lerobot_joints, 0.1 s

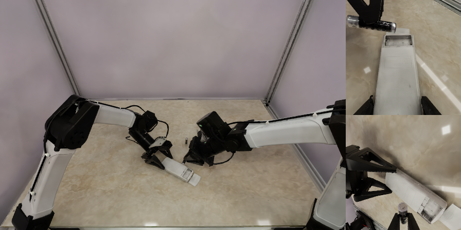R joints 49 99 59 -12 -13 70, 250 -45 79, 21 60 -77, -21 -74 -63, 8. L joints -35 133 90 -44 54 86, 276 39 22, -44 -69 -58, -84 54 -1, 53. Camera -166 7 644, 77 0 -64, 0 -100 -1
{"right_j1.pos": 49.2, "right_j2.pos": 98.9, "right_j3.pos": 58.6, "right_j4.pos": -11.9, "right_j5.pos": -12.8, "right_j6.pos": 70.1, "right_grip.pos": 9, "left_j1.pos": -34.9, "left_j2.pos": 132.9, "left_j3.pos": 90.5, "left_j4.pos": -43.8, "left_j5.pos": 54.4, "left_j6.pos": 86.1, "left_grip.pos": 59}

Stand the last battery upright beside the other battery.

{"right_j1.pos": 50.2, "right_j2.pos": 95.7, "right_j3.pos": 54.0, "right_j4.pos": -5.0, "right_j5.pos": -4.7, "right_j6.pos": 58.6, "right_grip.pos": 0, "left_j1.pos": -34.7, "left_j2.pos": 130.2, "left_j3.pos": 91.8, "left_j4.pos": -48.7, "left_j5.pos": 54.0, "left_j6.pos": 81.1, "left_grip.pos": 13}
